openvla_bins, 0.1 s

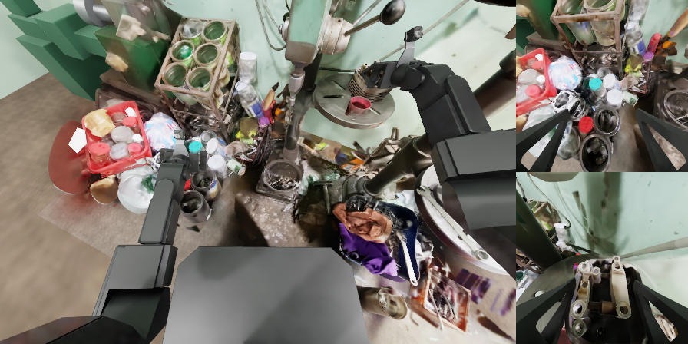R 388 -326 569, -17 -56 81, 98 -16 10, 85. L -255 -69 643, -11 -44 89, 99 5 14, 99. Base. Camera 935, 0 -50 -87

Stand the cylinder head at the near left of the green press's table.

128 128 128 128 128 128 212 128 128 128 128 128 128 252 128 128 128
